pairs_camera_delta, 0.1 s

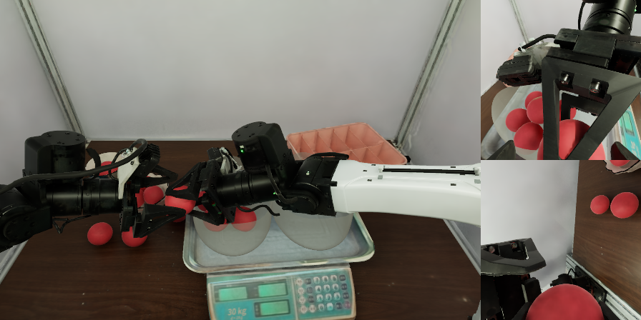R -108 71 549, -92 20 35, 39 67 64, 51. L -116 61 538, 90 2 44, 29 71 -64, 78. Camera 657, 0 -77 -64

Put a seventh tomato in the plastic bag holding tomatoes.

R: position x=+8 y=-7 z=-6 rotation rx=+1.0 ry=-0.4 rz=+0.5 grip=-2 | L: position x=-7 y=+5 z=+0 rotation rx=-1.3 ry=+0.3 rz=+0.7 grip=+1
